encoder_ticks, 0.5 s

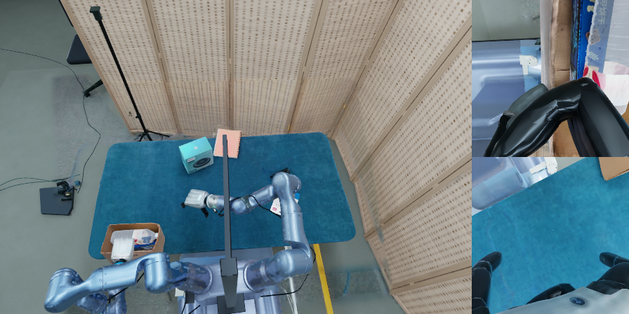R joints 96 -74 19 -106 -9 29 -54, 307 140 181, -14 7 -99, 42 91 0, 105, tips 10 68 137, 5 159 139, -8 82 87, -26 81 81, -40 82 67. L joints 13 -45 16 -126 97 89 44, 133 417 168, 3 -13 -99, 100 2 3, 3, tips 11 104 96, 31 110 128, 33 87 88, 41 86 64, 54 83 52. Camera -186 -7 1378, 55 -4 -84, -5 -100 1
3136,1204,2259,841,1945,2378,1428,105,10,68,137,5,159,139,-8,82,87,-26,81,81,-40,82,67,2197,1535,2235,615,3151,3057,2549,3,11,104,96,31,110,128,33,87,88,41,86,64,54,83,52

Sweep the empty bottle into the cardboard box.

3136,1204,2259,841,1944,2378,1428,105,10,68,137,5,159,139,-8,82,87,-26,81,81,-40,82,67,2076,1539,2154,667,3006,2997,2475,0,11,104,97,31,109,128,33,87,88,41,86,64,54,83,52
